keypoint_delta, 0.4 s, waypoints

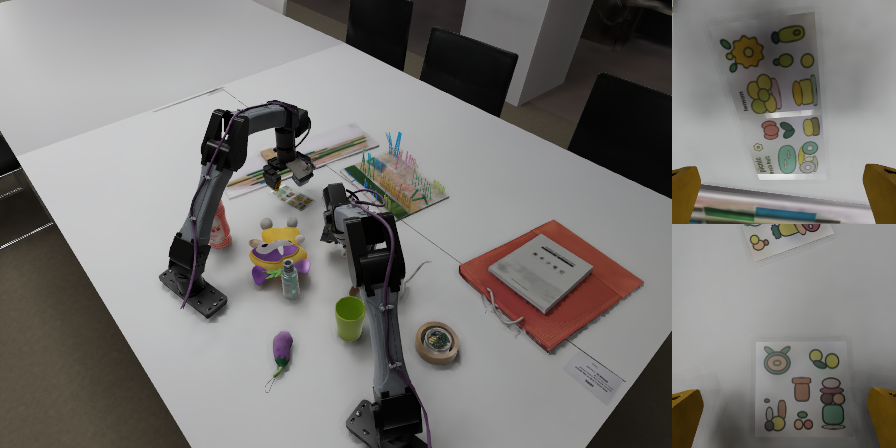R 44 918 900, 18 85 50, 93 1 -37, 92. L -148 894 1144, 0 100 -1, -73 -1 -69, 91. Camera 956, 0 69 73, 100 0 0

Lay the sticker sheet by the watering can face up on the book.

R505524498496506492504503488 L500500500503500503497500497
